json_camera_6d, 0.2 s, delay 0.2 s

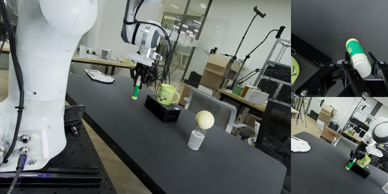R -44 -63 988, -27 91 33, -89 -36 27, 30. Camera 398, 26 -91 -32
{"arm": {"position": [-0.044, -0.063, 0.988], "rotation": [-0.362, 0.221, -0.905, -0.894, -0.359, 0.270], "gripper": 0.030}}

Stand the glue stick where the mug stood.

{"arm": {"position": [-0.057, -0.045, 1.020], "rotation": [-0.347, 0.218, -0.912, -0.900, -0.352, 0.258], "gripper": 0.000}}
